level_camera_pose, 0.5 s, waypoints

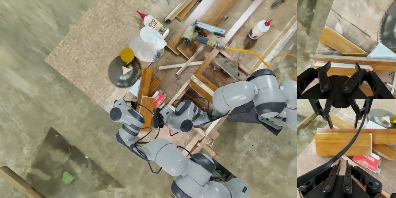R 52 1451 -4, -41 90 16, 18 -9 98, 22. L -85 1432 17, 22 97 5, 18 -9 98, 88. Camera 1494, 0 100 7, 100 0 0
R513863249459590516518491598022 L479858254522597505518491598088

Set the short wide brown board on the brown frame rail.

R506866250457589517519490598022 L485864253522597506519490598088
